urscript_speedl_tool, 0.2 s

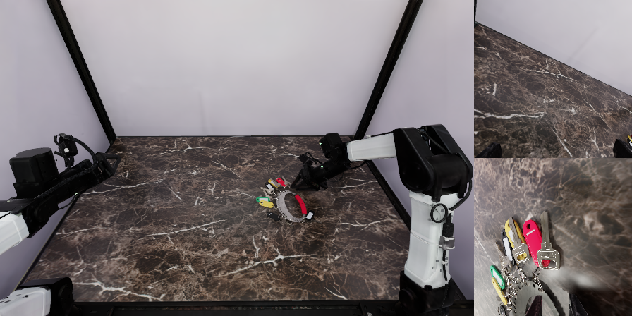R 216 635 581, -64 76 13, 77 62 14, 24. L -373 454 493, 22 34 91, 84 -54 -1, 91. Camera 656, 0 65 76, 100 0 0

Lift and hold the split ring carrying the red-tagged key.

speedl(in_tool([0.002, -0.002, 0.000, 0.00, 0.00, 0.00]), a=5) # right
rq_move(192) # right
speedl(in_tool([0.000, 0.000, 0.000, 0.00, 0.00, 0.00]), a=5) # left
rq_move(0) # left
